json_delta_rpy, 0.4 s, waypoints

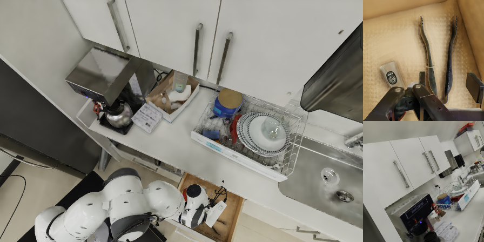R 444 -395 -68, -4 -41 -91, -100 2 3, 58. Camera 338 -293 1185, 34 29 -89, 64 -77 -1

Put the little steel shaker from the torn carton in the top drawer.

{"arm": {"position": {"x": 13.8, "y": 50.1, "z": 115.6}, "rotation": {"roll": 5.1, "pitch": -3.3, "yaw": -12.3}, "grip": 0.65}}
